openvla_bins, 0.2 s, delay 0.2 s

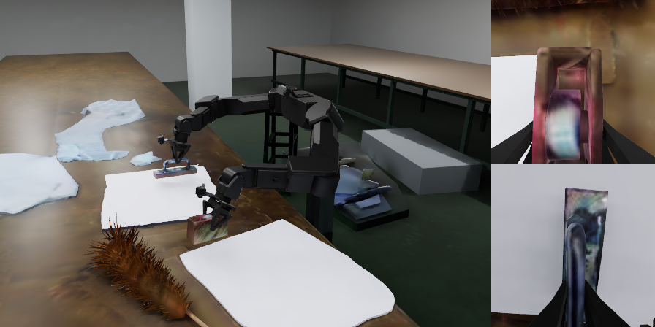R -305 -14 1975, -20 95 23, -46 -30 84, 16. L -118 198 1445, -46 89 0, -55 -28 79, 49. Base. Camera 787, 0 -94 -34

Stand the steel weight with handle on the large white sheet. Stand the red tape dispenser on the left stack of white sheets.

132 137 104 126 125 132 0 143 137 121 127 129 129 22 128 128 129
